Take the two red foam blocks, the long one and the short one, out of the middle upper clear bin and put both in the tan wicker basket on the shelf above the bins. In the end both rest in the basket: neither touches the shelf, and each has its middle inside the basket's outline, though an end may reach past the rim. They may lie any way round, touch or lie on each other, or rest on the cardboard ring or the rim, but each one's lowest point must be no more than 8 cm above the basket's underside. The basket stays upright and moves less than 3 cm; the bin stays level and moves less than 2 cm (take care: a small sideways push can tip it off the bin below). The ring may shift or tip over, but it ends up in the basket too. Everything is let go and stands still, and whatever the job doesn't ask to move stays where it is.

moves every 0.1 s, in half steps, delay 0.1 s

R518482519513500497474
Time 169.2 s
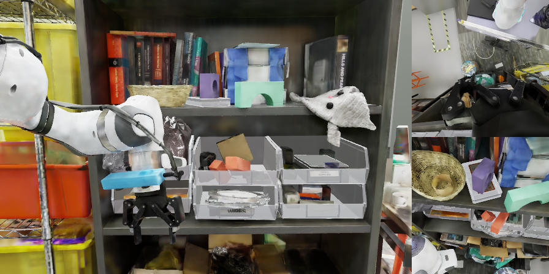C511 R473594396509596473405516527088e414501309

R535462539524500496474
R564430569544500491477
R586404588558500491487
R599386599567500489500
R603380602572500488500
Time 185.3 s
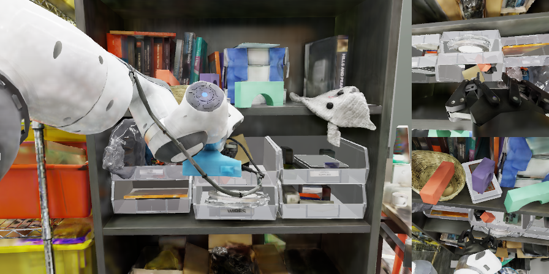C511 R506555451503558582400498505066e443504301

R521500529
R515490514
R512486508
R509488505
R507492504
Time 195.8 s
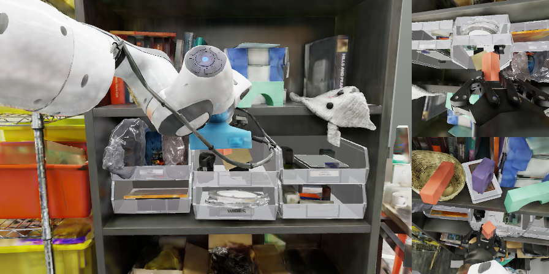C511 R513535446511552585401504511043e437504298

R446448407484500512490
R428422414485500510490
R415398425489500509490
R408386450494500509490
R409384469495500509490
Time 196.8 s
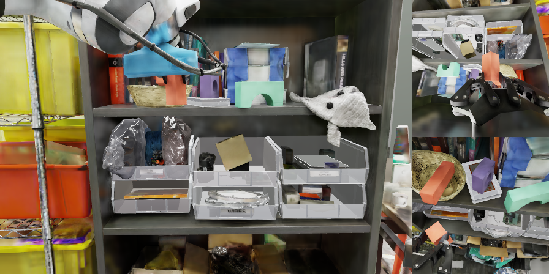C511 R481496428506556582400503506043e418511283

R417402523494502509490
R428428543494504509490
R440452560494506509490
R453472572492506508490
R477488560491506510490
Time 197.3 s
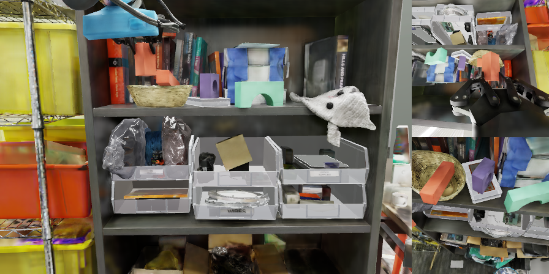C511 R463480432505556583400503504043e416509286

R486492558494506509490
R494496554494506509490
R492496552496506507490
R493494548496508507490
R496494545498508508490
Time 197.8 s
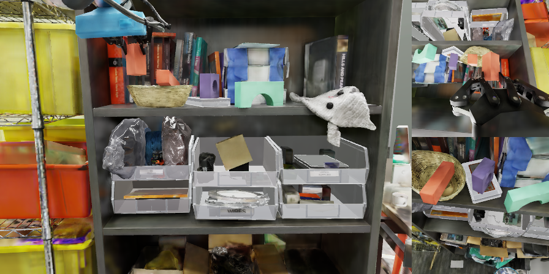C511 R455480441504558581400503503043e416506292

R505494536498508508490
R508494531498508506490
R511494528498508506490
R509492527498508506490
R509494529498506506490
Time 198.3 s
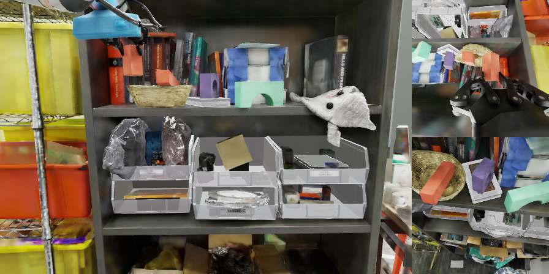C511 R452480445504558581400502503043e416505295

R509494529498506506490
R512494526500508506490
R515494523500508508490
R516494517498508508490
R517494515498506506490
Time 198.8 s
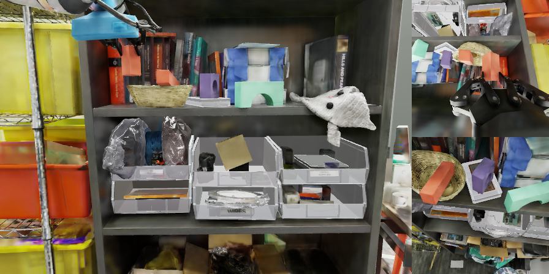C511 R451480447504558581400502503043e416504296

R517494513498506506490
R517494513498506506490
R516496510498506506490
R512498508499504504490
R507500504
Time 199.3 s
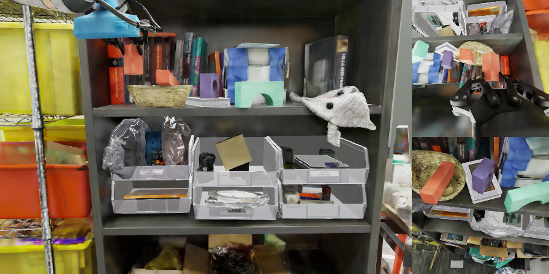C511 R452479449505558581400500506043e417504298

hold
R501500496
R500500494
R498502493
R495504495
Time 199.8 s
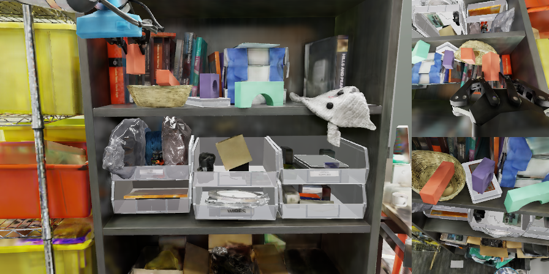C511 R453479450505558581400500507043e417503299

R495504495
R495502495
R495502495
R497502497
R497502497
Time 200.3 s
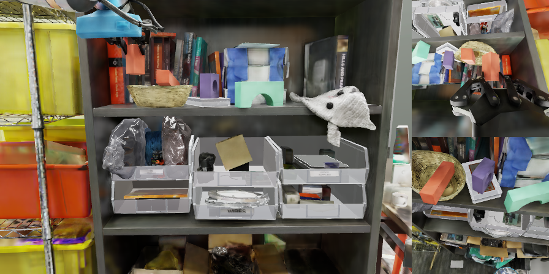C511 R453479449505558581400500507043e417503299

hold
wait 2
R500506529
R503508559504498501490
R505508559
R509504583506500500490
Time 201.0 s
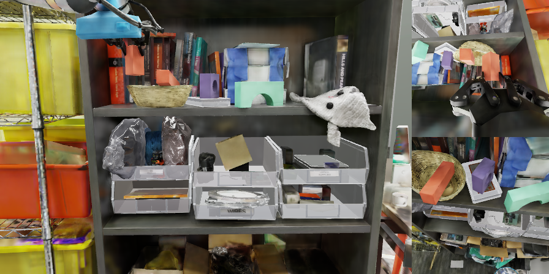C511 R453480451504559581400499506043e418503300

R509500598509500498490
R510496610511500499490
R507494597511500499490
R507508595502500501490
R507522591496500501490
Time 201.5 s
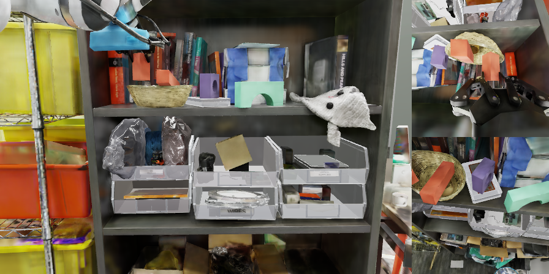C511 R454484464504557582400500506043e420500309

R507530591491500502490
R508542579485500502490
R508544562483502502490
R506542545483502502490
R506532533485504502490
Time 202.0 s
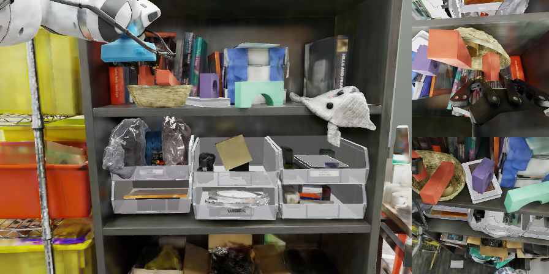C511 R454493476503564577400500504043e423498319

R505524526487504503490
R505514520491504502490
R505510520493502502490
R505510520
R505510520
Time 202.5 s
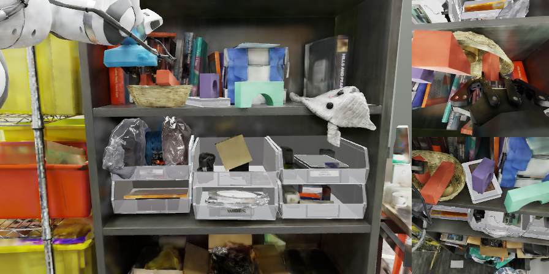C511 R454498478503569572400500504042e424498323

R505512520498504501490
R505512520
R505512520498504501490
R506506516498502501519
R507502514499502502519
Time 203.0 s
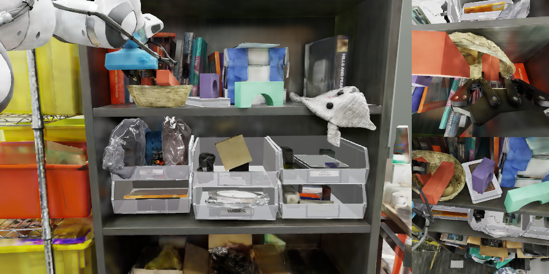C511 R454501479503570571400500504042e424498325

R507498512500502500519
R505496512500502500512
R505496512
R505496512
R506496510
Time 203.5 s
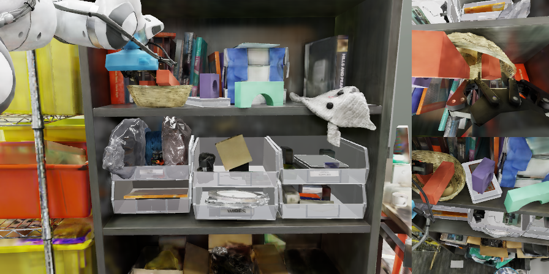C511 R454502480503571571400500504062e424498325

R506496508
R505498505
hold
hold
hold
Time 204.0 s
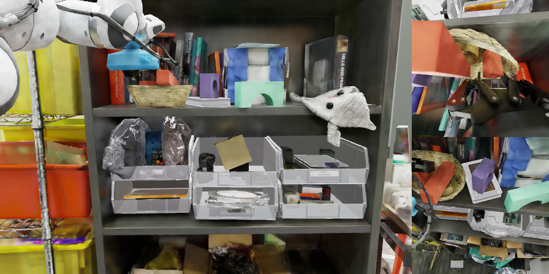C511 R455501481504571571400500505062e424498327

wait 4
R499482479504500501500
R498464462508500500500
R494442432515500500500
R493428405516500500500
R489432371514500502527
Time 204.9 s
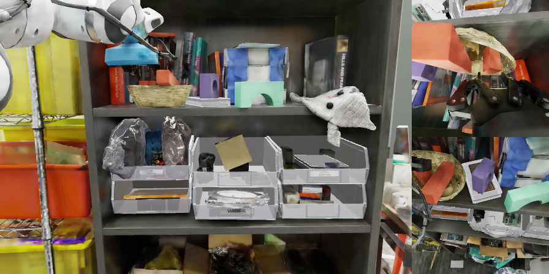C511 R455495478505568573400501506062e423498323

R486444345510498503527
R485460341505498503524
R485472349503496505514
R489486381503496505505
R493498411503496505500
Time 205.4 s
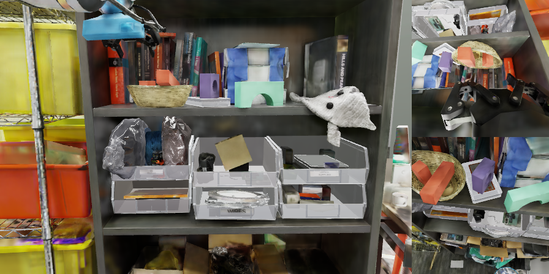C511 R453482456506565576400501508088e419501307

R495510449501494502500
R499516475501494502500
R501518490501494502500
R503516495501494502500
R503514495501494502500
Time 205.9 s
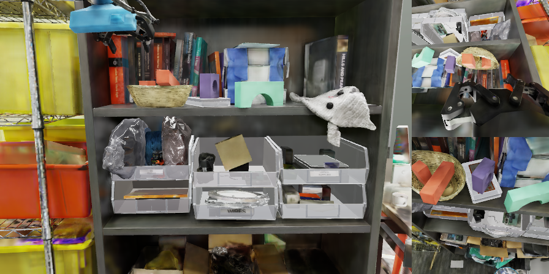C511 R452481446506565576400500508088e417503299

R503510495503494503500
R503508495
R501504496
hold
hold
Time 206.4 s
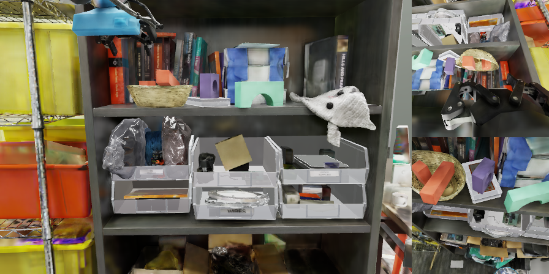C511 R453482445504565576400499506088e417504298

R497498503
R499498504
R498498506
R497498503
R497498503
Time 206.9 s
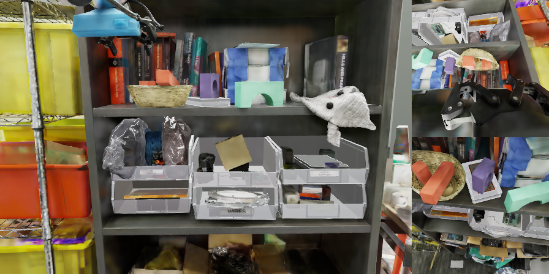C511 R453482445504564577400499506088e417504298

R497498503
R499498504
hold
hold
hold
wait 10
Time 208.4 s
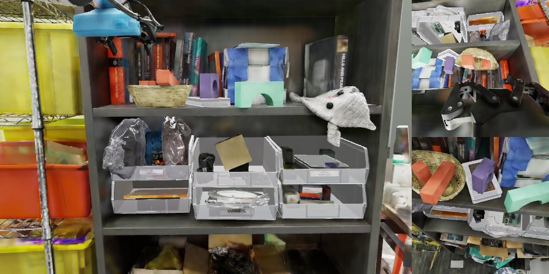C511 R453482445504564577400499505088e417504298

done
